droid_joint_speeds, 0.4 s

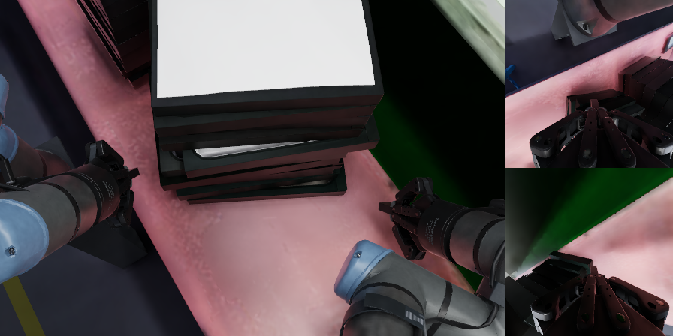R joints -61 -110 -115 -29 121 63, 500 -45 94, -6 56 -83, -52 -72 -45, 0. L joints -127 -47 -151 -65 121 -195, 173 207 147, 40 34 -85, 24 86 45, 0. Camera 219 -84 831, 17 28 -95, 85 -53 0

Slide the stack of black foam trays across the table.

[0.02, -0.13, 0.04, 0.12, 0.05, 0.07, 1.00, -0.16, -0.25, -0.13, 0.28, 0.14, -0.29, 1.00]
